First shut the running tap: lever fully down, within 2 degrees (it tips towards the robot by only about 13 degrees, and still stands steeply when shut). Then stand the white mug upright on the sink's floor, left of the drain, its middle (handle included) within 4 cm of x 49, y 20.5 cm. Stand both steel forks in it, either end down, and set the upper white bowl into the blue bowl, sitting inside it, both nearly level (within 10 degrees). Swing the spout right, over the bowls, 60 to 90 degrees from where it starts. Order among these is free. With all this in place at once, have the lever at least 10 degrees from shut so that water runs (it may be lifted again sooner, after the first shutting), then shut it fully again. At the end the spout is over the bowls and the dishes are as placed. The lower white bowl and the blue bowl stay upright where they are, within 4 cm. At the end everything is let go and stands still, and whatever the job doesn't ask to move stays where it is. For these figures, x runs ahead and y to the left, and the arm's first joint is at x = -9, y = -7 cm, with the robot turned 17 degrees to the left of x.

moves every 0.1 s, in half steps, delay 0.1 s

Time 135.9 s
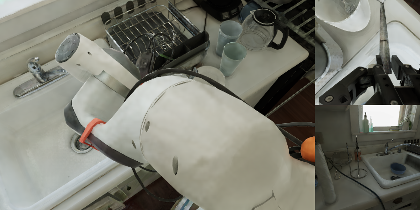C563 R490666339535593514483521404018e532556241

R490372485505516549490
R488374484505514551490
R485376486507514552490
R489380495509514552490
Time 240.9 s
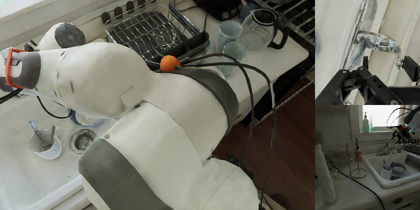C563 R401661372441574533435433535056e505566272

R570384451498500499526
R584374436498500501517
R580384435498502501508
R573398437
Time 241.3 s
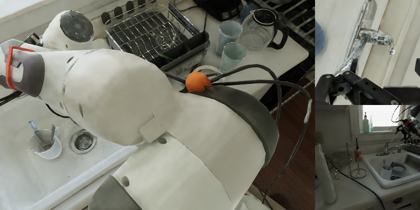C563 R411649366442575532434434535084e511561260

R545428456
R521454477
R500470492
R488478505496502505500
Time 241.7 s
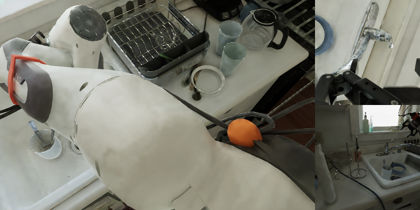C563 R421640358443575533433434535084e517557246

R483478510496502505500
R480476511498500506500
R480476511498500506500
R480478511
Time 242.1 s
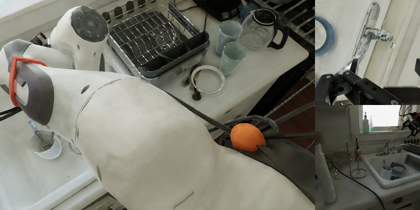C563 R421640358443575533434434536084e517557245

R483484508
R486494505
R491502504
R495508503
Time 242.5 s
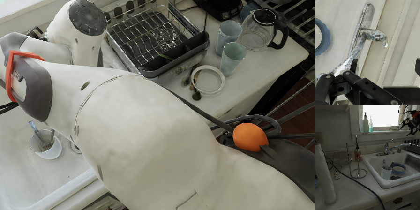C563 R419637359442574532435433536084e518557246

R497506503
R499504504
hold
hold
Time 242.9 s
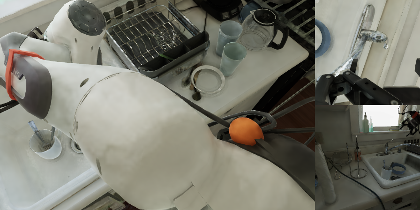C563 R418638359441575532435433536084e517557247

hold
hold
hold
hold
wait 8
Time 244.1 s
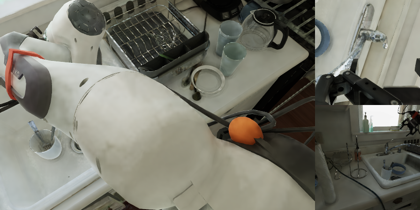C563 R418638359441574532435433536084e517557247

hold
hold
hold
hold
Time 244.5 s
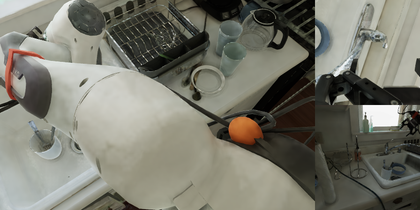C563 R418638360441574532435433536084e517557247

hold
hold
hold
hold
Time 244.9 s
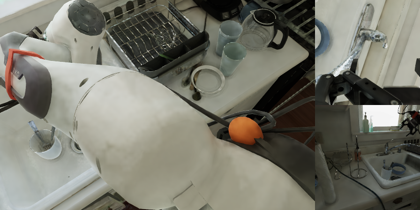C563 R418638360441574532435433536084e517557247

hold
hold
hold
hold
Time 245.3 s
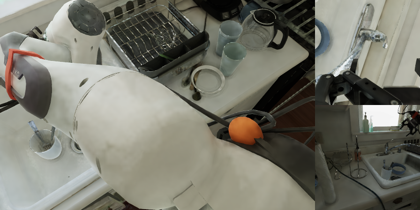C563 R418638360441574532435433536084e517557247

hold
hold
hold
hold
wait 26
done
